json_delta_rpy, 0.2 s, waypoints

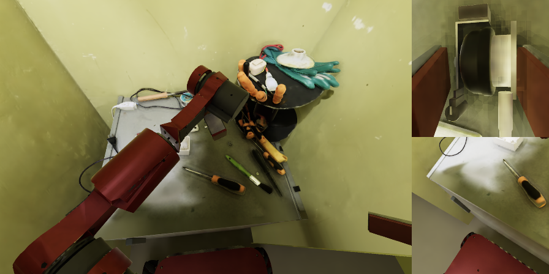R 299 -75 334, 46 58 -67, 55 -78 -30, 92. L 686 5 34, 33 -23 -91, -91 -34 -25, 35. Camera 336 103 508, 52 -13 -85, -10 -99 9

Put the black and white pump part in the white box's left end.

{"right": {"position": {"x": -0.1, "y": -0.2, "z": -0.3}, "rotation": {"roll": 0.0, "pitch": 0.1, "yaw": 0.0}}, "left": {"position": {"x": 0.2, "y": -1.1, "z": -1.5}, "rotation": {"roll": -0.2, "pitch": 0.1, "yaw": 0.4}, "grip": 0.31}}
